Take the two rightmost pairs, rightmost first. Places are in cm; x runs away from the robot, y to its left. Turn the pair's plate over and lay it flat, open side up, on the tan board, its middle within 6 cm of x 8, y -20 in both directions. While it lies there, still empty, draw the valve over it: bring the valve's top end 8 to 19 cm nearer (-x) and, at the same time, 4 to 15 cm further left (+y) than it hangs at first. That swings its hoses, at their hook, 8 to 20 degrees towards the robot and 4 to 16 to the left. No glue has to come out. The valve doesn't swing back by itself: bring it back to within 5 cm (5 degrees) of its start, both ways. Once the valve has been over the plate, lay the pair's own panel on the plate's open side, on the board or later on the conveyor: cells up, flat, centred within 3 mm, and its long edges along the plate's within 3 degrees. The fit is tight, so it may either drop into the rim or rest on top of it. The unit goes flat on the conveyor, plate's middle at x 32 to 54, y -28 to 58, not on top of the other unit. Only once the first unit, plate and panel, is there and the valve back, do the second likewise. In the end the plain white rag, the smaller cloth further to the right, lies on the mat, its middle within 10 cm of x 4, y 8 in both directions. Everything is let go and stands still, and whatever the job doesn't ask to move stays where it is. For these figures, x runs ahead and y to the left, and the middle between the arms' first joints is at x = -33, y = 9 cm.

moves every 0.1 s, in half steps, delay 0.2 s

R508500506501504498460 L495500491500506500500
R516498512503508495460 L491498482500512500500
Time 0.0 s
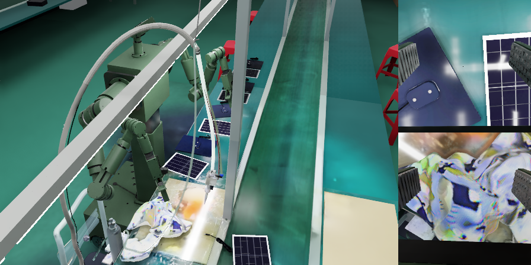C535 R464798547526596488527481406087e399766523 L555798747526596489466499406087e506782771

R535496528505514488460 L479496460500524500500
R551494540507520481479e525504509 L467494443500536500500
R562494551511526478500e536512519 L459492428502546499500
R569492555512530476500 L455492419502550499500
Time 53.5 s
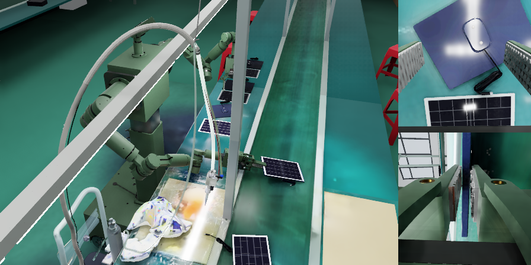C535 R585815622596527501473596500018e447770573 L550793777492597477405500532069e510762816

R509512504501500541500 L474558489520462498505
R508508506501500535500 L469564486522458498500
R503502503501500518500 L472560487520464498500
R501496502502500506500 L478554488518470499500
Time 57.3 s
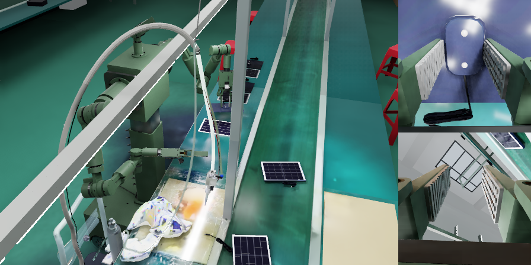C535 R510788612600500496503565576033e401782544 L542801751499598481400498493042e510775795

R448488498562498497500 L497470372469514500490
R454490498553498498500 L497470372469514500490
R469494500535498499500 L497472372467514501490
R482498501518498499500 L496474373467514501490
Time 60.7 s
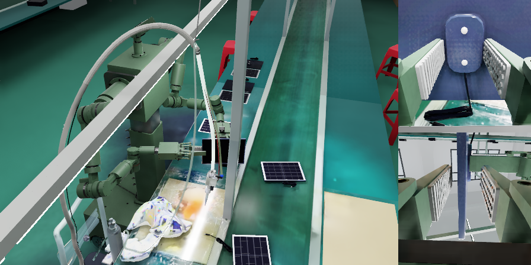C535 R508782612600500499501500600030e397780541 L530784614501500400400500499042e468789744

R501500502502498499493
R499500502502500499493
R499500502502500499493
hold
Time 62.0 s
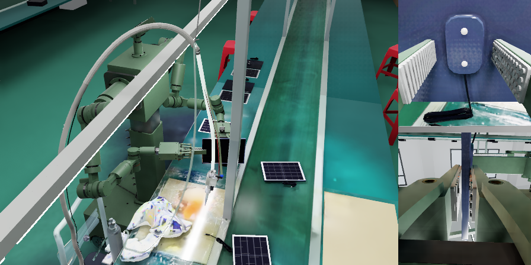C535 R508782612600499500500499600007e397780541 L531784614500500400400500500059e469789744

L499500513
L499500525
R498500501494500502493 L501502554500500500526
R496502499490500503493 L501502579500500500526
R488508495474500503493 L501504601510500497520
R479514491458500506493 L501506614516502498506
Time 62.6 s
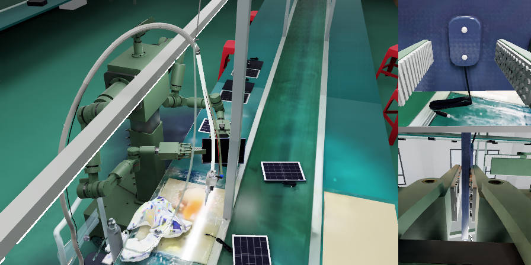C535 R508782612600500500500502600007e397780541 L530783622500500400400500500072e468791750

R470520488444500509493 L504510619528506494500
R465524487434500510493 L507512623540510493500
R463526485430500509493 L509510622547510489500
R463526485428500510493 L512510623549510488500
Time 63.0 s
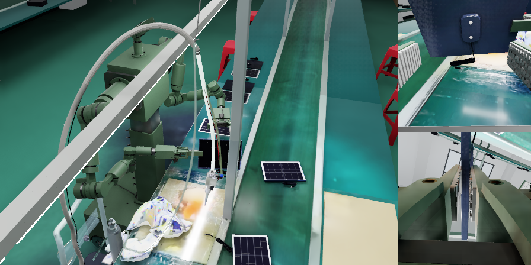C535 R503786610600505499499537593007e394779539 L530785647496517401400501504084e470793764

R463524485430500511493 L512508623549512488500
R463524485430500511493 L512508623549512488500
R463526485430500511493 L514508623551510488500
R463526487430500509493 L514508623551510488500
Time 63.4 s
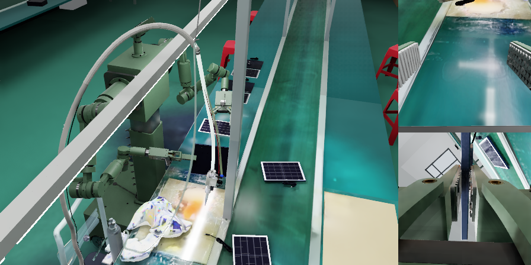C535 R495791607599511494495580560007e390779539 L532788674490552415401505515084e490789778

R455530481439504511493 L512508623549512490500
R447534475449508510493 L512506625549512490500
R439542469469514509493 L513506621549512488500
R433548461484520509493 L512506617547510489500e556446514
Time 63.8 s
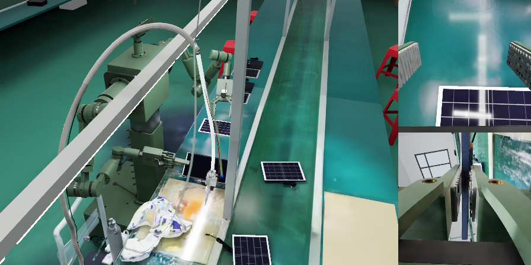C535 R486797602598514486488598515007e386780542 L533791701488581442403504525084e510777787

R443548466493520506493 L509504593537508492500e537462506
R454544476499516504493 L507502569528508494500
R473538487501508502493 L503502541516504498500
R490536494 L502500516506500498500
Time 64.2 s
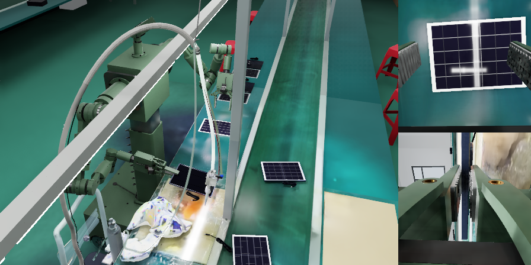C535 R473807595594516471485599505007e380783547 L535792724491595471406501533084e521767791

R498526499 L501500504
R500516500
R500508500
hold
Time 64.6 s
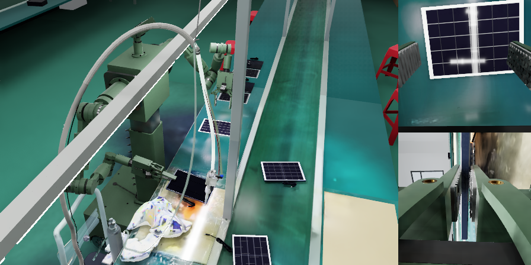C535 R471813593594517469484599506007e379783549 L535792727492597475406500534084e523765791

hold
hold
R500502500502502506519
R500504500503502510519
R502506499505500519517
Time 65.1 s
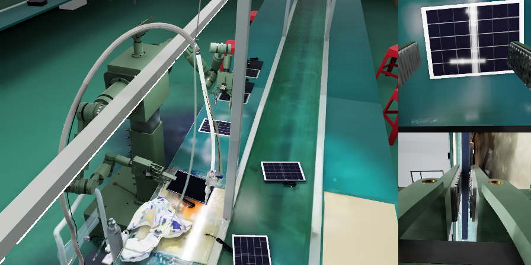C535 R471814593594517469484599506007e379783549 L535792727492597475406500534084e523765791

R501510498510500528505
R501510498509500526500
R502508499508500523500
R500504500506500513500
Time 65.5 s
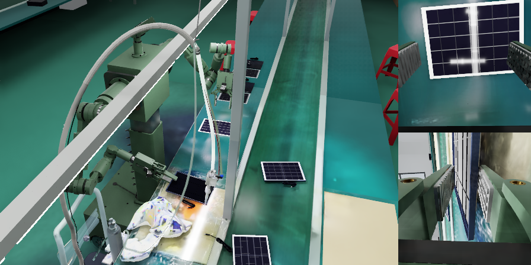C535 R471815593590532469470595511024e378782547 L535792727492597475406500534084e523765791

R498500501
R487502504
R475502507
R472498510
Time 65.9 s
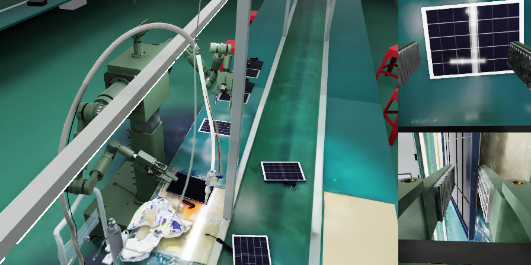C535 R471816594586542471461591515024e377782547 L535792727492597475406500534084e523765791

R472494510
R483476505496498501540
R491458498492498502540
R504444484476494503532
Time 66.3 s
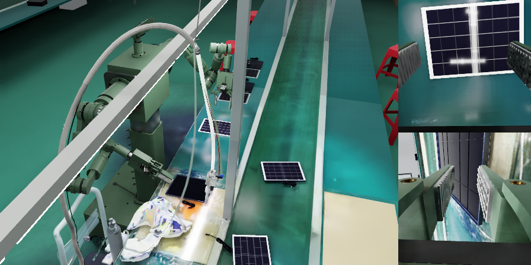C535 R465814595586541471461591514029e375782548 L535792727492597475406500534084e523765791

R514438475461490503512
R525444464447486502500
R533450453437484503500
R534454449433482504500
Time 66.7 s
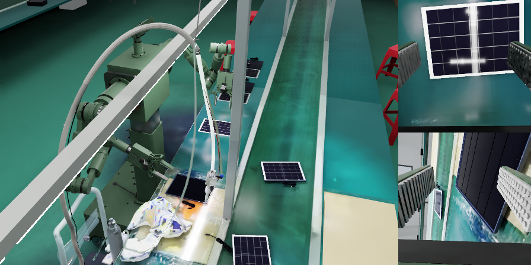C535 R467803591587536467459591490064e376782548 L535792727492597475406500534084e523765791

R535454449431482505500
R535454447429482505500
R535454447429482505500
R535454447430482503500
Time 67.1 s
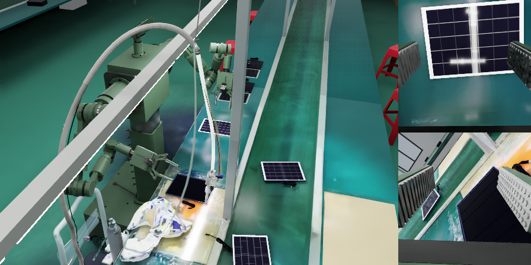C535 R474793580591521465461571441064e380777539 L535792727492597475406500534084e523765791

R535454447430482503500
R532458450435484504500
R529462455439486505500
R522472467457490502500
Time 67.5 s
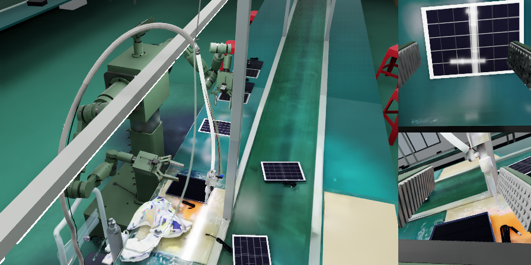C535 R482783570595506471470529409064e381766525 L535792727492597475406500534084e523765791

R514480475473494501500
R507490488486498502500
R501498496
hold
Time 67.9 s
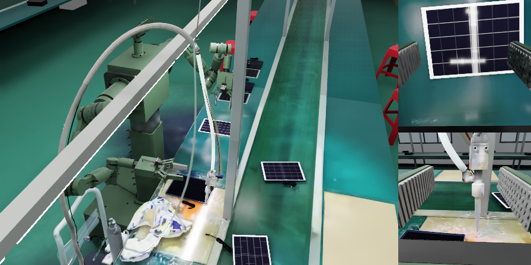C535 R486778564597501476476502403064e380755517 L535792727492597475406500534084e523765791

hold
R510498493500498500500 L501510510504500499486
R521496486 L499518519508498498486
R541492470499494498500 L498540538519496495488
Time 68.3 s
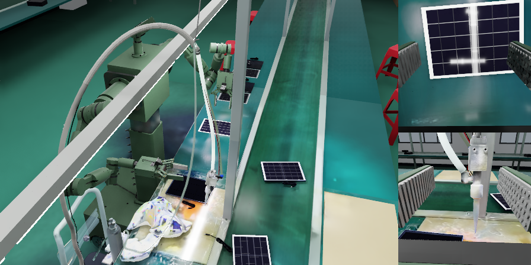C535 R486777563597501476476501403064e380755517 L535792727492597475406500534084e523765791

R558490461499492498500 L499560554527496492500
R565488457498494499500 L498574567533494491500
R568490462498494501500 L498580573535492490500
R569492472 L496572559529496492500
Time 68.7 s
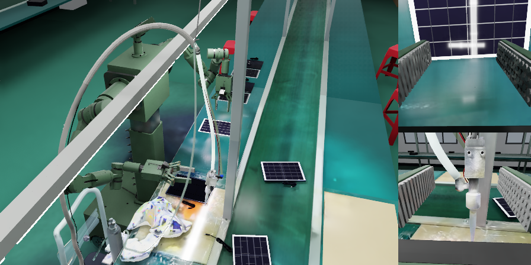C535 R496776557598500481481501402064e380748513 L536802737497600491405500531067e520767795

R565494482 L496564547521496494500
R547496491 L497556526512498497500
R531498493 L496550509
R516500498500500500460 L499536502
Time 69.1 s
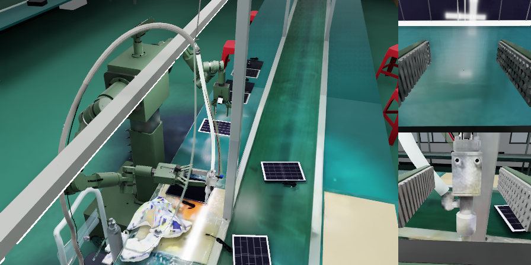C535 R510775552599501483483501401064e384745511 L536817748503599510404500527068e516770800

R504498499500500500460 L499522502
R500500500500500500467 L498512501
R500500500499500498487 L498506501
R500500500500500500491
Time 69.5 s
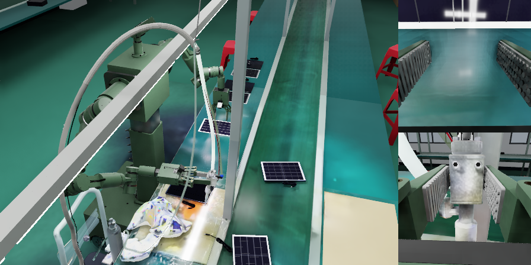C535 R513775552599501483483501401035e386746511 L535824749503599511404500527068e513771802

R500500500500500500491
R500500500500500500491
hold
hold
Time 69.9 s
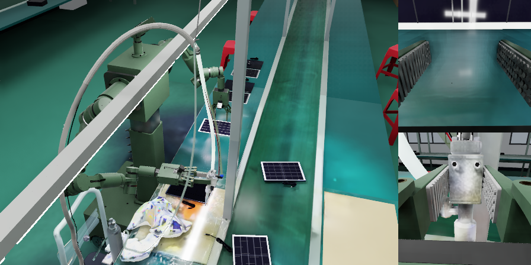C535 R513775552599500483483501401031e386746511 L535824749503599511404500527068e513771802

hold
R494500508 L500490500502500499517
R486498516 L499480498502500499517
R471498539 L498456484492502502513
R460496559 L494434472485502504505
R450494574 L488416449475504507500
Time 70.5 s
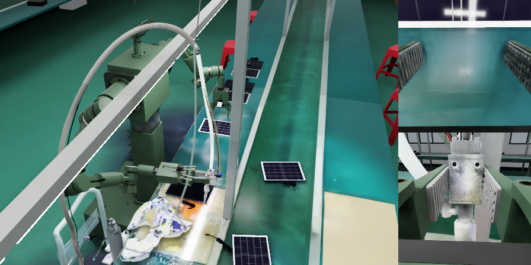C535 R510775554599500483483501401031e386747512 L535821748503599511404500527082e514771800

R442490581 L485406432465508510500
R443488578 L485410432465508510500
R449486577 L486418433467506509500
R460488559 L491444453477504506500
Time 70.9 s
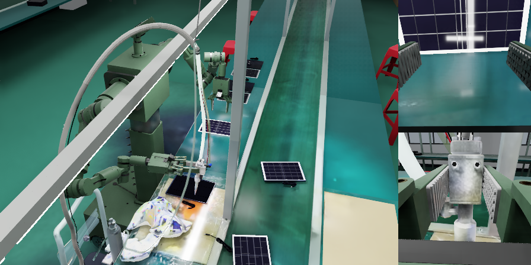C535 R499773569598500483483500402031e388756517 L532803737496599491405499531084e519769795

R472492541 L494466472487502504500
R488498516 L496484487492502502500
R502502499 L501496496
R518508476
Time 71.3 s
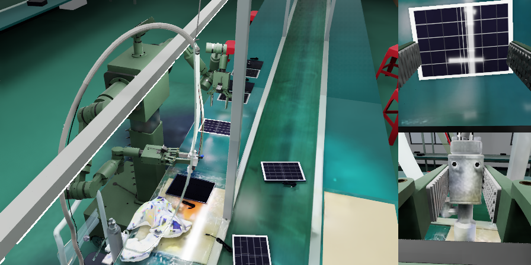C535 R492770580599500483483501401031e388764523 L530792728492597476406500534084e521767791

R532512458e487468475
R544514436e486454466
R553516421
R558512417
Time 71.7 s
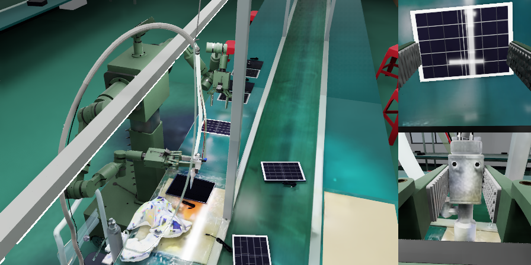C535 R497772574599501484484501401031e387760520 L530792728491596475406500534084e521767791

R558508417
R547504431
R536500444
R521498469
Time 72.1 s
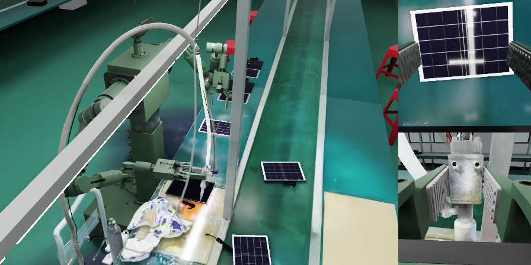C535 R509775558599501484484501401031e386749513 L530792728491596475406500534084e521767791

R508498485
R505500495
hold
hold
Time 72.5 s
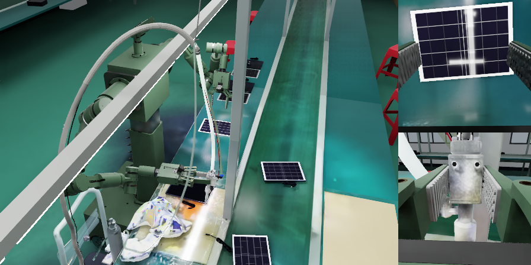C535 R513775552599501483483501401031e386746512 L530792728491596475406500534084e521767791

hold
R500500500500500500529 L500510508506498498486
R500500500500500500529 L503518518510498497486
R488500501500500500524 L508540537517496495489
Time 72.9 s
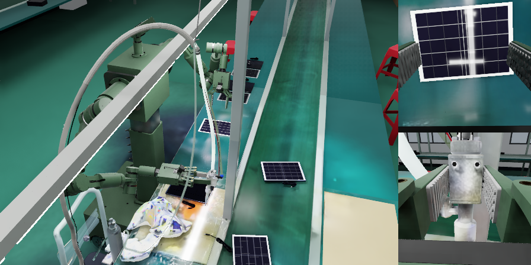C535 R513775552599501483483501401033e385746511 L530793728492597476406500534083e521767791

R474500503500500500507 L515560554527494492500
R461508517502502506481 L516572564533494491500
R452516530502504514481 L516578570535494490500
R468532555506506529486 L510572559529494492500
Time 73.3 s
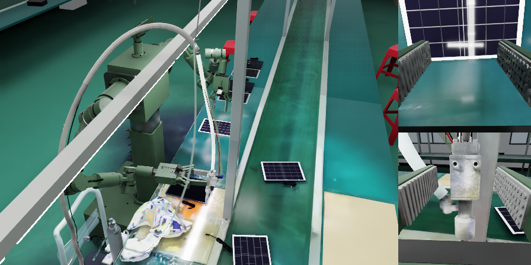C535 R509775553598501483483501402056e385746512 L533803737497600492405500530068e519768794

R483546573511510540500 L509564545521496494500
R501552585516510550500 L505556526512498497500
R515560589518510557500 L501550510
R512554580519508561500 L497536503
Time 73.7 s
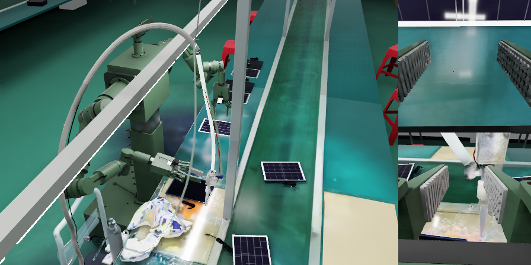C535 R503783563593527476475500403037e392756518 L535817748503599510404500527068e515770799

R507548569521506561500e637548595 L496522501
R501540548519504555500e604526581 L500512500
R496540538521504552500 L500506500
R498530523515504539500
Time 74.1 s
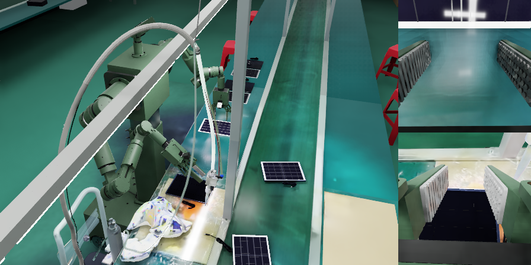C535 R504797577569569477468500405037e420769535 L535824749503599511404500527068e513772802

R500518515509502526500
R500508506504502513500
hold
hold
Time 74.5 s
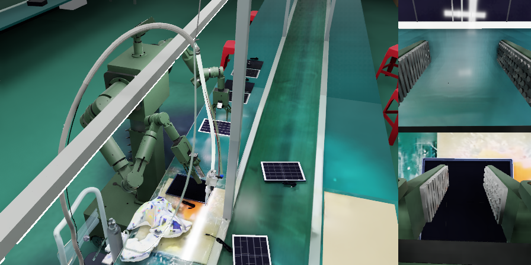C535 R503803582547586483466500406037e432769543 L535824749503599511404500527069e512772802

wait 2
L500498500
L500496500
L499498496
L498500494
L497500488
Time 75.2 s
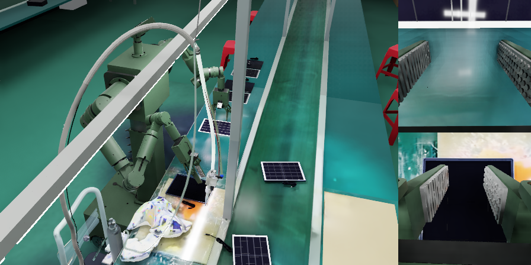C535 R503802582547587483465500406037e433769543 L535824749503599511404500527069e513772802

L496498485
L497498480
L496500478
L495500474502502499500
